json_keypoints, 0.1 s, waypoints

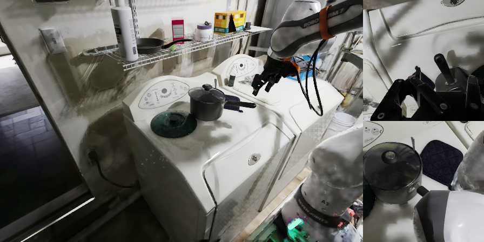R 376 -188 202, 20 -4 -98, 16 99 -1, 71. Camera 2 512 570, 66 -47 -59, -59 -81 -1
{"arm": {"points": [352.3, -182.6, 319.2, 369.2, -232.4, 202.2, 383.6, -142.9, 201.3]}}

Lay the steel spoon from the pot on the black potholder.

{"arm": {"points": [395.0, -193.2, 326.8, 428.4, -235.8, 211.7, 432.2, -151.2, 212.6]}}
